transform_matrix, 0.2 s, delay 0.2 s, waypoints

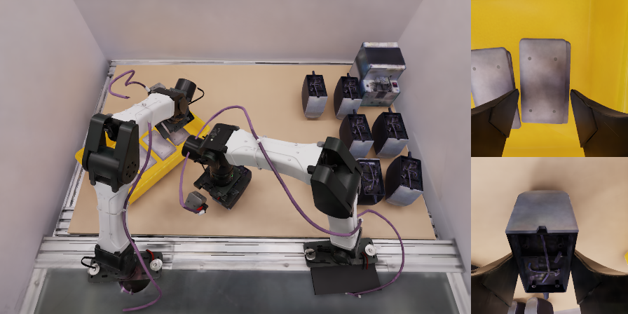R 195 0 96, -11 5 -99, 63 78 -3, 62. L 451 187 29, 43 39 -82, 64 -77 -2, 68. Camera -117 -5 842, 47 -2 -88, -6 -100 -1
right matrix: -0.773 0.625 -0.107 0.195 0.624 0.780 0.048 0.000 0.114 -0.030 -0.993 0.096; gripper: 0.062
left matrix: 0.635 0.643 0.428 0.451 0.515 -0.765 0.386 0.187 0.575 -0.025 -0.818 0.029; gripper: 0.068

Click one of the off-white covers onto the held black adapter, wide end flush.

right matrix: -0.774 0.626 -0.097 0.197 0.623 0.780 0.066 0.005 0.117 -0.009 -0.993 0.087; gripper: 0.041
left matrix: 0.652 0.617 0.441 0.449 0.503 -0.787 0.357 0.187 0.567 -0.011 -0.824 0.032; gripper: 0.069
